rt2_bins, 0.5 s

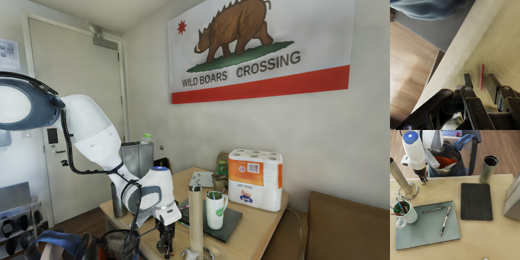R 579 -162 20, 3 -5 -100, 87 49 0, 26. Camera 230 -623 568, 74 66 -11, 66 -75 -2

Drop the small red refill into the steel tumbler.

0 128 128 123 128 128 128 181
